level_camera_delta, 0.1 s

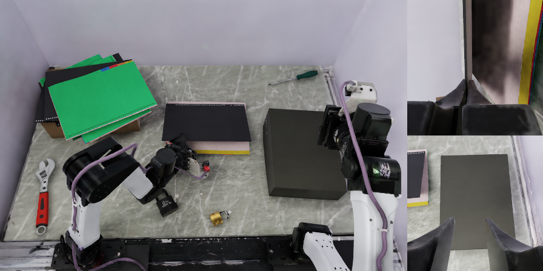R 334 657 430, 9 50 86, 100 -1 -10, 40. L -47 900 543, 50 26 83, 0 95 -30, 2. Camera 971, 2 85 52, 100 -2 0

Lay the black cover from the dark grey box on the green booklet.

R470508538508477489501 L501506498500500499529
